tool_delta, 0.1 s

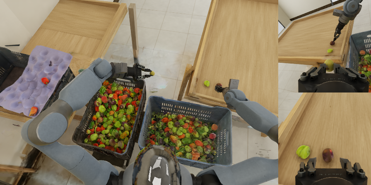R 472 1088 606, 13 75 65, 98 0 -20, 59. L 3 803 550, 78 57 26, -2 44 -90, 19. Camera 1161, -7 88 48, 100 8 0

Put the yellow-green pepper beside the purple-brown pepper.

R500500500500500500501 L567594574478514509493
